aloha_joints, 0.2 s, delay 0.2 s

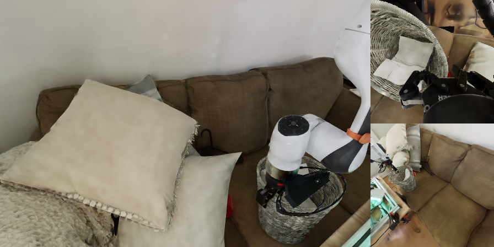R joints 11 26 18 -149 -59 159 85, 289 201 239, -1 -19 -98, 0 98 -19, 74. Camera 72 725 853, 69 -45 -57, -51 -86 6
[0.188, 0.450, 0.318, -2.603, -1.030, 2.771, 1.489, 0.85]

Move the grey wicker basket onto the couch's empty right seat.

[0.213, 0.479, 0.293, -2.585, -1.070, 2.774, 1.523, 0.35]
